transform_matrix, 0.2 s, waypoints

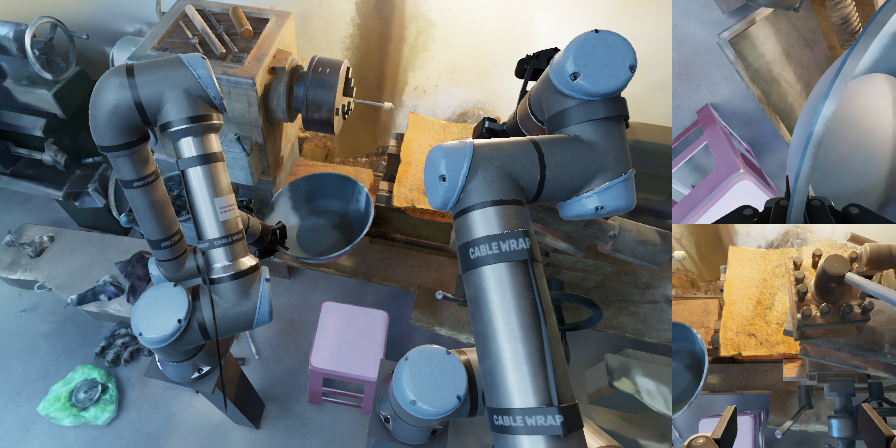R 370 -313 420, 47 -1 -88, 0 -100 2, 87. L 385 170 -130, 31 -40 -86, 75 -45 48, 4. Camera -215 -136 960, 55 13 -83, 24 -97 0
right matrix: 0.882 0.003 0.472 0.370 0.012 -1.000 -0.015 -0.313 0.472 0.018 -0.881 0.420; gripper: 0.087
left matrix: 0.576 0.754 0.315 0.385 0.802 -0.447 -0.396 0.170 -0.158 0.481 -0.862 -0.130; gripper: 0.004

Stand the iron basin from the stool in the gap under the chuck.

right gripper: 0.088
left matrix: 0.525 0.781 0.337 0.392 0.832 -0.386 -0.399 0.165 -0.181 0.490 -0.853 -0.131; gripper: 0.000
